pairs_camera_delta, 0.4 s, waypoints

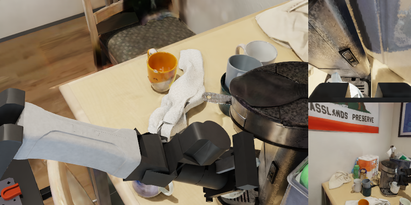R 167 171 780, 83 26 49, -2 89 -45, 9. Camera 805, 0 -67 -74

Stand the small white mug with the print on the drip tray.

position x=+6 y=+3 z=+18 rotation rx=+1.0 ry=-0.5 rz=-1.1 grip=-9
